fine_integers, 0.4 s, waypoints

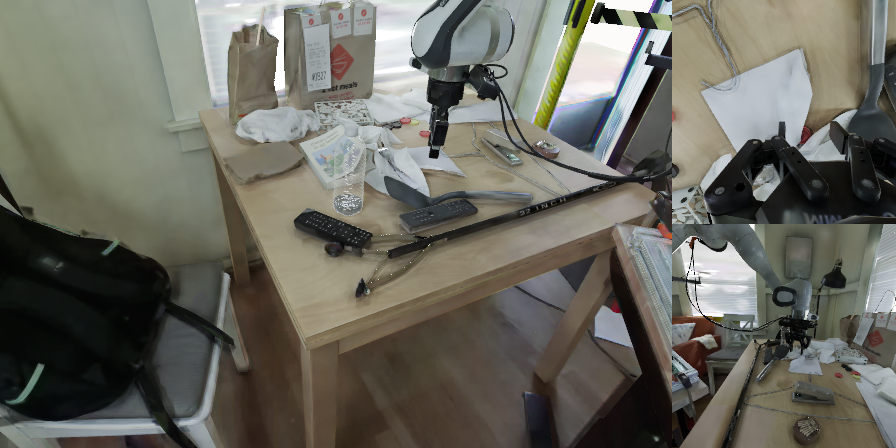R 461 -441 74, 0 3 -100, -12 99 3, 57. Camera 476 466 557, 18 -75 -63, -97 -25 2
46086,-44118,7380,1850,-31342,-479,5674

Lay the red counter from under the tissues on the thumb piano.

49429,-41774,7166,5916,-30848,-57,5622
